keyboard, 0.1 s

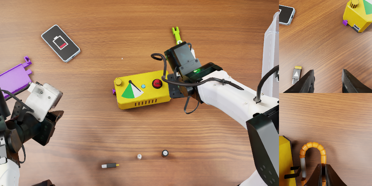R 141 872 314, 2 94 33, 99 -5 10, 5. L -202 754 201, 34 76 55, 85 0 -53, 30. Camera 906, 1 95 31, 100 -1 0

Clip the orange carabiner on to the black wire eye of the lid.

R> x5 L> x1
